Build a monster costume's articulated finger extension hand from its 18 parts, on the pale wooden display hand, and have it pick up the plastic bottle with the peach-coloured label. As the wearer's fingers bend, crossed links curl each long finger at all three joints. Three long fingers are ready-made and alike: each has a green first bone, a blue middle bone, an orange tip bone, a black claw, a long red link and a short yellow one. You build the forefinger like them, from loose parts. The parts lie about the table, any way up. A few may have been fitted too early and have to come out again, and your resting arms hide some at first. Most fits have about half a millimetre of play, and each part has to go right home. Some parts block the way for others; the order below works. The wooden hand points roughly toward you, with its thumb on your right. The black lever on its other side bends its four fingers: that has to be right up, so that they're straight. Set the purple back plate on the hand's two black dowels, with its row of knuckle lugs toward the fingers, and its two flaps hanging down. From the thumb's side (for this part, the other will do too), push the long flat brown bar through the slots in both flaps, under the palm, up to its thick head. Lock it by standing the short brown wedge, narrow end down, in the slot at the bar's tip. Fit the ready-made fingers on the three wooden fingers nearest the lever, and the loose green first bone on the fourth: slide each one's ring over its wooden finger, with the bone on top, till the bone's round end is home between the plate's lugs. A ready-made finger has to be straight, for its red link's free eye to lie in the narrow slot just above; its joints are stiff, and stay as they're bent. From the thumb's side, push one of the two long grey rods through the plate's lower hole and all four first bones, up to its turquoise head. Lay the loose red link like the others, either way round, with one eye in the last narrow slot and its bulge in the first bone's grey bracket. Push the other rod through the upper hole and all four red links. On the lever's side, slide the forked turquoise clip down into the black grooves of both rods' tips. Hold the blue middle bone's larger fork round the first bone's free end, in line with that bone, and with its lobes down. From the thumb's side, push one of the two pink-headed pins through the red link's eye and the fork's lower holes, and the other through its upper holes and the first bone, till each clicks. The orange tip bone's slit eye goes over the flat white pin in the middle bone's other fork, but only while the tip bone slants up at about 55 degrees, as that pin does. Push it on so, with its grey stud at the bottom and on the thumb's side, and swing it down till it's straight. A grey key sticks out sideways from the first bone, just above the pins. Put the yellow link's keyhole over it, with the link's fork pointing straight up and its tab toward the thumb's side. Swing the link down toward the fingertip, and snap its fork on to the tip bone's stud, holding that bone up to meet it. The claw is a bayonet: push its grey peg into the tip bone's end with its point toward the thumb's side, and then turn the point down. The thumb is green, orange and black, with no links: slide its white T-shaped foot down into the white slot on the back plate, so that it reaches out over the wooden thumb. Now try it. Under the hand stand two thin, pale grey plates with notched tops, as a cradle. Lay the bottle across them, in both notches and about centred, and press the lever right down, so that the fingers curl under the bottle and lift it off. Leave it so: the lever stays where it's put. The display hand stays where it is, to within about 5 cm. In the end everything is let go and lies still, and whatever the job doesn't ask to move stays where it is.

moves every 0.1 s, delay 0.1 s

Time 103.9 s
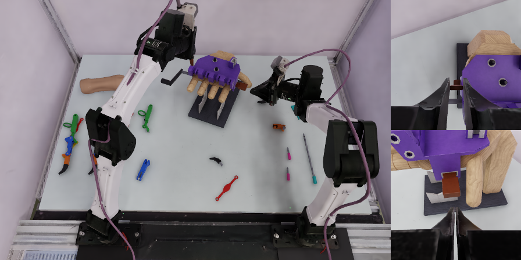C559 R541697406414520546548506587000 L491673430534552578593493464016

R495494502503497500500 L500498500
R496496501502498500500 L500498499
R498499500
hold
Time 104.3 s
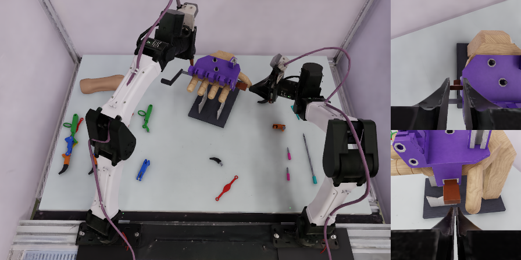C559 R539695406412518544546503589000 L491673430534552578593493464016

hold
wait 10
R498501501
R495501502
R493501502
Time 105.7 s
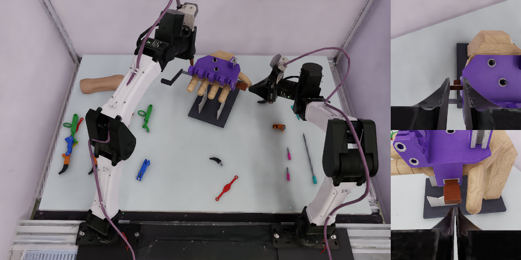C559 R539695406412518544545503589000 L491673430534552578593493464016

R491501503
R492500505
R493500506
R494499507
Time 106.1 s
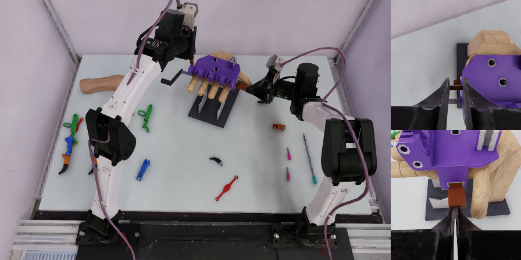C559 R536695406411518543544503590000 L491673430534552578593493464016

R493499507
R495499506
R498499505
R500499504
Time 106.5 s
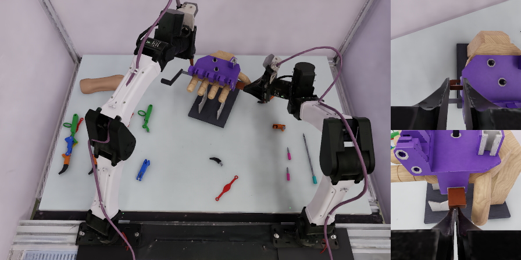C559 R534696407411518543544502590000 L491672430534552579593493464016

R501499504
R501499503
R501499503
R501499503
R500499502
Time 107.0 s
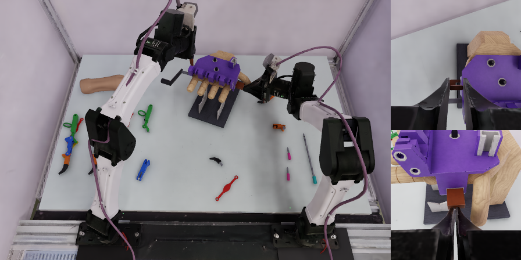C559 R534695407412518544545503589000 L491672430534552579593493464016

hold
hold
hold
hold
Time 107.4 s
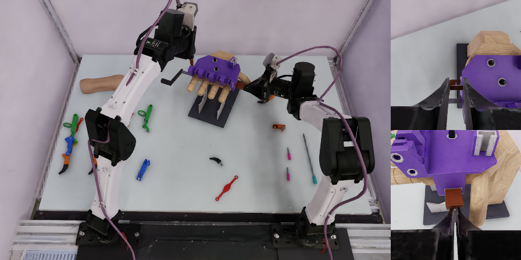C559 R534695408412518545546503589000 L491672430534552579593493465016

L502503502
L503505503
L505507505
L505510505
L505512505
L505512504
L504512503
L504507503
L504503503
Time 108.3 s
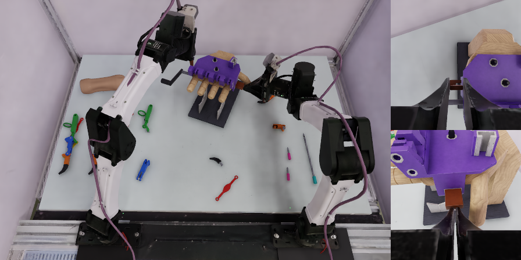C559 R534695408412518545546503589000 L491675430533553578593493465016

L504502503
L504502503
L504503502
L503504501
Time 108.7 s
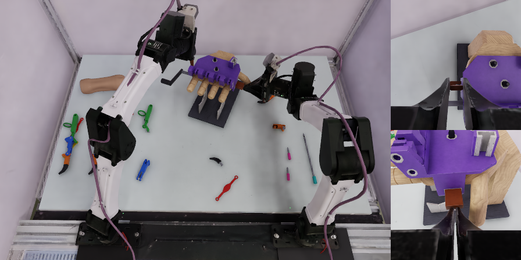C559 R534695408412518545546503589000 L491675431534552579593493465016

L503504501
L501505501
L500505501
L500505501
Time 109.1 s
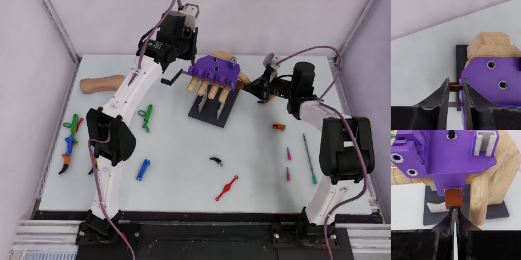C559 R534695408412518545546503589000 L492674431534551579593493464016

L500505501
L500505501
L500505501
L500505501
L500505501
L500505501
L500505501
L500504501
L500503500
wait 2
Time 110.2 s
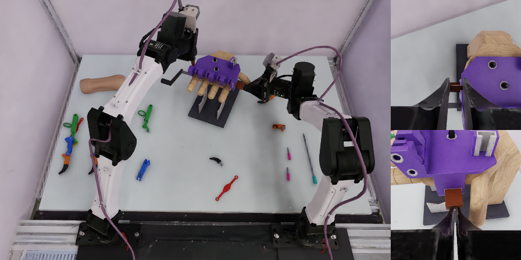C559 R534695408412518545546503589000 L492676431534552579593493464016

hold
L499501500
L500502499
L500503500
L500502500
L500500500
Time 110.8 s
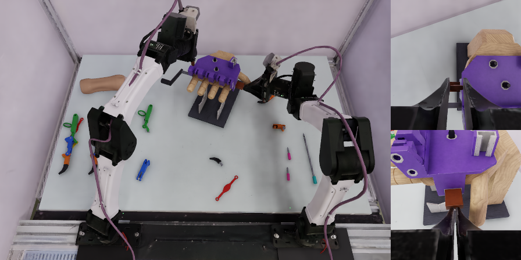C559 R534695408412518545546503589000 L492676431534552578593493464016

hold
L500499499
L500499499
L500499500
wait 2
L500500501
hold
L501500501
L501500502
L501500502
L501500502
L501500502
L501500502
L501499502
L501500502
L501499502
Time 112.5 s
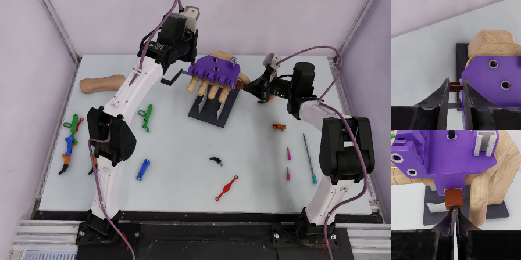C559 R534695408412518545546503589000 L492677431534552578593493464016

L501497502
L500494501
L500493501
L500493501
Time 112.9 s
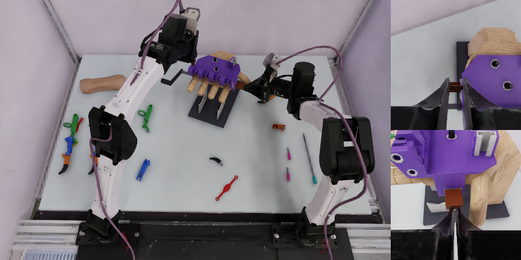C559 R534695408412518545546503589000 L492678431533553578593493465016

L500493501
L500493501
L500493501
L500493501
L501494501
L501494500
L501495501
L500495501
L500495501
L500495501
L501495500
L501495500
L501495500
L500496501
L500496501
L500497500
L500499499
L500501498
L500503498
L500505498
L500506498
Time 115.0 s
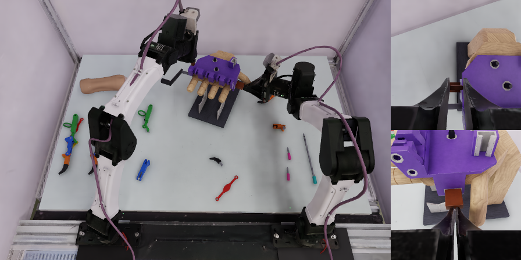C559 R534695408412518545546503589000 L492678431534553578593493464016

L500508498
L500510498
L500512498
L500513498
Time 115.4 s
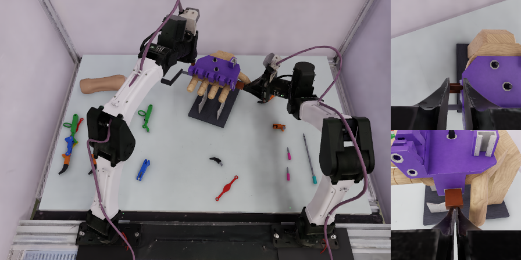C559 R534695408412518545546503589000 L492678431534551579593493464016

L500516498
L500517497497500501490
L500517496497500502490
L500516495496500502490
